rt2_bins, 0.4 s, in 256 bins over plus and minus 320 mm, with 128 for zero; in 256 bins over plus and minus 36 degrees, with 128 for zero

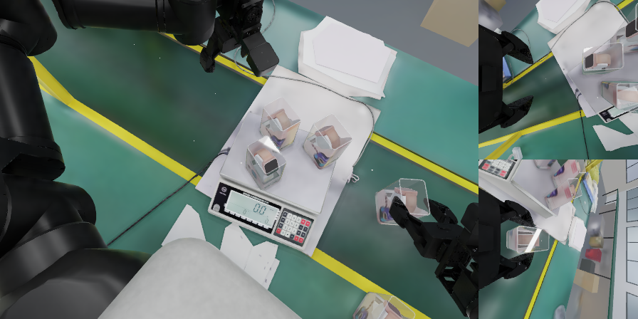R 582 -85 188, 51 57 -64, 75 -66 0, 67. L 430 447 273, 1 21 -98, -99 11 1, 84. Camera 154 34 884, 22 29 -93, 80 -61 0

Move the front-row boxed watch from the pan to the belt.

0 139 115 119 129 128 108 110 128 128 128 128 128 128 27
